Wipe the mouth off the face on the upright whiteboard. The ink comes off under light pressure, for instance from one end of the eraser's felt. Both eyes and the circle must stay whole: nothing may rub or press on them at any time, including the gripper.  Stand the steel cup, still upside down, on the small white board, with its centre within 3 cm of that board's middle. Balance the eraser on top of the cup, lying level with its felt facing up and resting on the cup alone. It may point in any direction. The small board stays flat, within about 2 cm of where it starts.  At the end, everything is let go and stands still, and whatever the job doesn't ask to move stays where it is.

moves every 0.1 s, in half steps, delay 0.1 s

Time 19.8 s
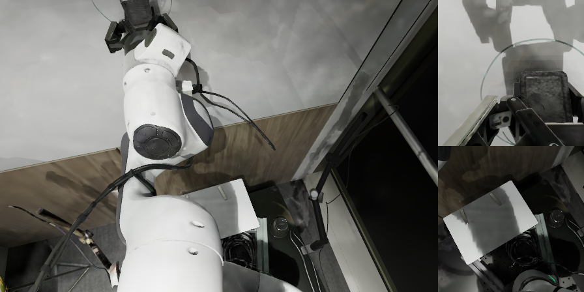C560 R455592387476508597403500476051e496589224

R482518508
R495516512
R500514515
R507514515
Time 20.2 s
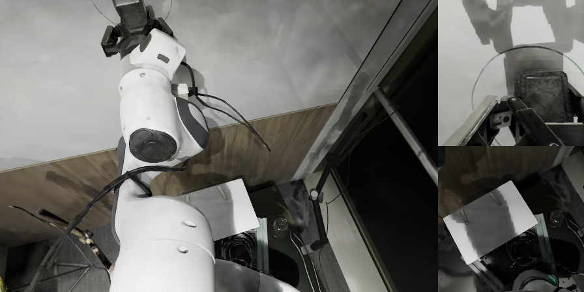C560 R453594387476508597403500476050e495589224

R509514516
R507512517
R501514516
R495516516
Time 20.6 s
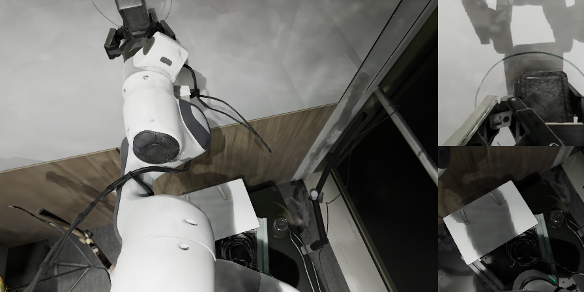C560 R454596387476508597403500476050e494589225

R495516516
R494514514
R495514512
R495514512
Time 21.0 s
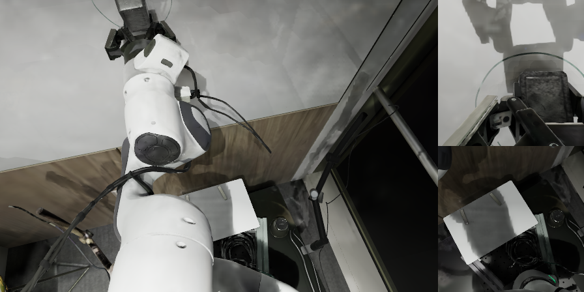C560 R454596387476506597403500476050e494589225

R497514509
R497514509
R496514508
R500500500
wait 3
